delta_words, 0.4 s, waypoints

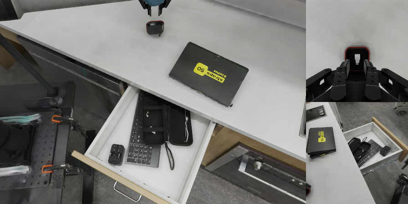R 5 553 703, -3 99 14, 100 1 10, 30. Camera 653, 0 89 45, 100 0 0

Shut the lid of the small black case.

R right 8 up 8 near 76 tipaway 3 open 1
